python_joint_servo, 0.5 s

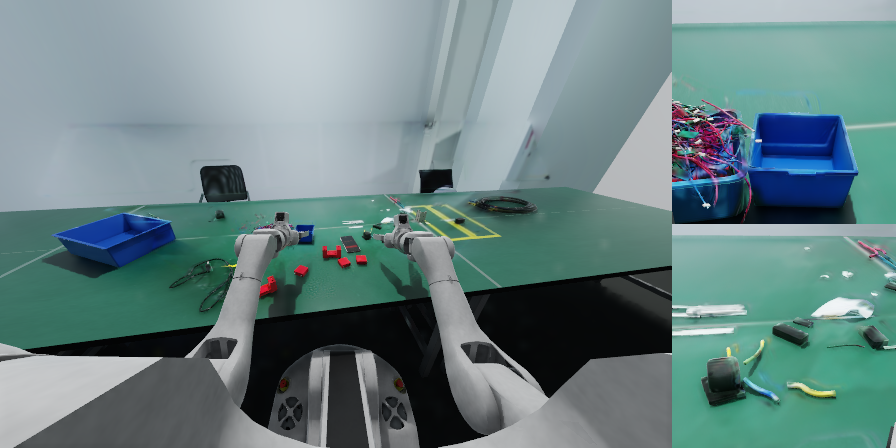R joints -68 1 -1 -102 -1 -55 -1, 511 -220 121, 90 0 -44, 0 -100 0, 119. L joints 67 0 0 -101 -1 54 0, 520 220 131, 90 -2 -43, -1 -100 2, 119. Base. Camera -242 25 574, 89 0 -46, 0 -100 0
right.servo_j([-1.184, 0.017, -0.014, -1.789, -0.009, -0.965, -0.013])
right.gripper.move(0.119)
left.servo_j([1.161, -0.007, 0.000, -1.768, -0.012, 0.951, -0.008])
left.gripper.move(0.119)
base.move(0.000, 0.000, 0.000)

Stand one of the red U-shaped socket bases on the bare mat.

base.move(0.023, -0.007, -0.009)
